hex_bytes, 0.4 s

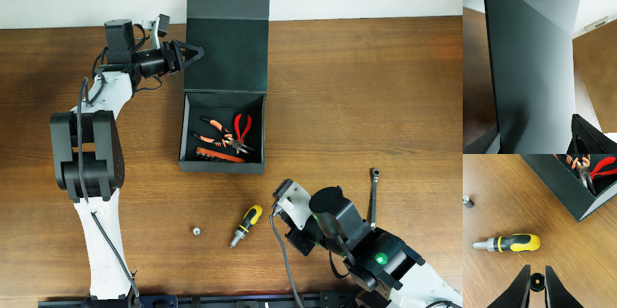R 98 771 161, -52 73 43, 64 0 77, 12. L -94 779 547, 87 29 39, 43 -84 -33, 49. Camera 896, -1 94 35, 100 1 0

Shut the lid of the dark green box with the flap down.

800800800800800800FFF72FA6767F70B888CCA700
